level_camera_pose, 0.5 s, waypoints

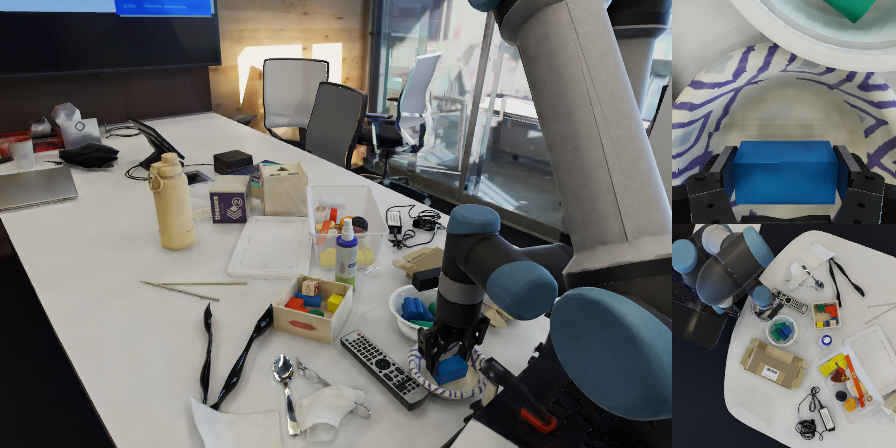R 219 577 601, 0 100 -1, 92 0 39, 56. Camera 618, 1 45 89, 100 -3 0
R555644400500600499592500539056

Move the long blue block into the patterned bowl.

R555646400500600499592500538071
